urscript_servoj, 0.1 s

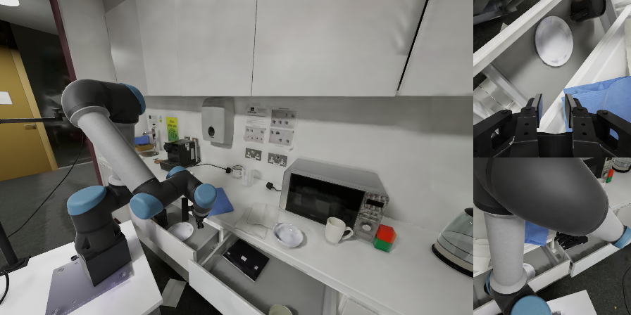R joints -259 -78 123 -105 -65 -226, 289 299 68, -53 32 -79, -59 52 61, 26. Camera 774 -135 585, -51 80 -31, 84 55 3
servoj([-4.5178, -1.3582, 2.1472, -1.8396, -1.1415, -3.9500])
rq_move(176)

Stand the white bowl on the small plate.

servoj([-4.5499, -1.2960, 1.9931, -1.8530, -1.1062, -3.8458])
rq_move(155)
